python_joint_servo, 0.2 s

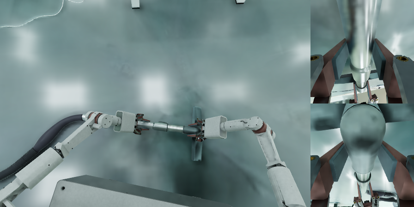R joints 129 -94 -72 -18 15 64 70, 549 -125 83, -3 49 -87, -100 -3 1, 40. L joints -98 -96 114 -56 -34 44 -94, 538 92 65, 19 -56 -81, 98 7 18, 33. Torso joints 129. Base. Camera 374 34 934, 31 4 -95, 19 -98 2
right.servo_j([2.257, -1.641, -1.256, -0.320, 0.270, 1.112, 1.214])
right.gripper.move(0.040)
left.servo_j([-1.706, -1.678, 1.994, -0.971, -0.597, 0.775, -1.647])
left.gripper.move(0.033)
torso.move(0.129)
base.move(0.000, 0.000, 0.000)

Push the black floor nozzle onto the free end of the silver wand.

right.servo_j([2.269, -1.647, -1.258, -0.294, 0.266, 1.093, 1.217])
right.gripper.move(0.000)
left.servo_j([-1.707, -1.678, 1.996, -0.971, -0.597, 0.774, -1.647])
left.gripper.move(0.000)
